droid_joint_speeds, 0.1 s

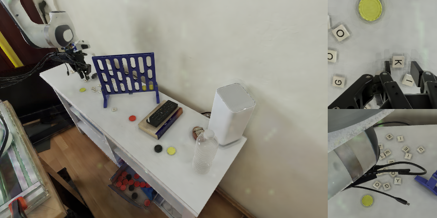R joints 37 47 1 -115 -4 162 19, 445 352 26, 0 0 -100, -39 92 0, 37. Camera 182 -579 569, 50 51 -70, 70 -71 -3

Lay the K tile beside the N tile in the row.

[0.00, 0.06, 0.00, 0.03, 0.01, 0.03, 0.00, 0.59]
